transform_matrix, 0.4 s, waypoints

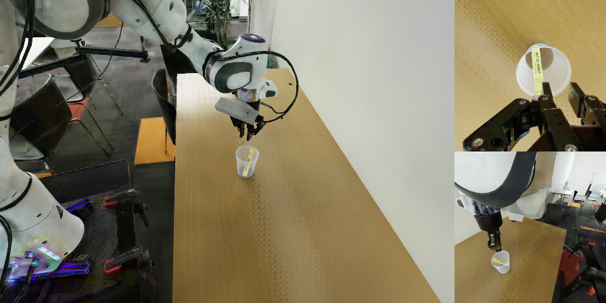R 628 149 207, 1 2 -100, -57 82 1, 26. Camera 324 -467 798, 25 67 -70, 94 -35 1
matrix: -0.819 -0.574 0.008 0.628 -0.573 0.819 0.022 0.149 -0.019 0.014 -1.000 0.207; gripper: 0.026

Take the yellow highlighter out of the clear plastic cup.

matrix: -0.772 -0.635 -0.015 0.660 -0.635 0.772 -0.013 0.159 0.020 0.000 -1.000 0.155
